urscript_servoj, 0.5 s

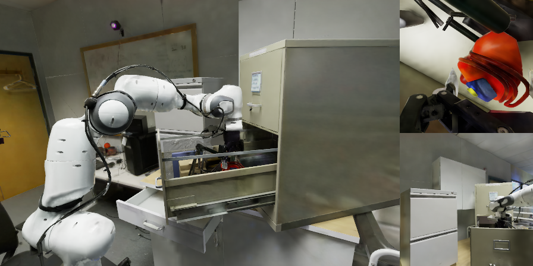R joints 15 15 -40 -92 8 102 80, 581 -206 261, -3 0 -100, 97 -26 -3, 91. Camera -175 -544 633, 81 53 -24, 53 -84 -5
servoj([0.2650, 0.2648, -0.6967, -1.5977, 0.1480, 1.7765, 1.3895])
rq_move(0)

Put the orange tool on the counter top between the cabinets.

servoj([0.2666, 0.2728, -0.6896, -1.6821, 0.1504, 1.8829, 1.3583])
